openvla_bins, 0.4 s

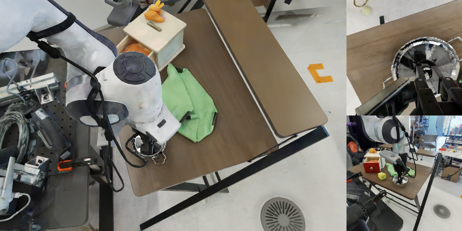R -70 70 750, -2 44 90, -4 -90 44, 18. Camera 749, 1 -45 -89

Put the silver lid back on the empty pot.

128 128 128 128 128 128 0
